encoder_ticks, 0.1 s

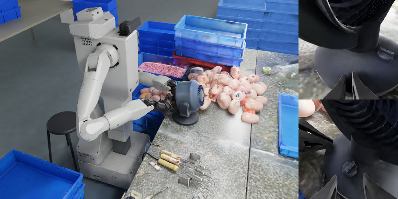R joints -13 -56 50 129 -52 -23 -20, 453 -55 63, 68 59 -44, 65 -76 0, 36. L joints -10 22 -15 -116 11 22 30, 496 47 36, 62 -74 -25, -77 -64 0, 9. Camera 805 -1510 1166, -28 78 -56, 94 34 0
1899,1407,2617,3520,1451,1781,1819,36,1933,2302,1877,727,2172,2299,2384,9

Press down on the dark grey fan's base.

1900,1419,2627,3499,1482,1827,1840,36,1925,2300,1873,736,2167,2290,2377,10
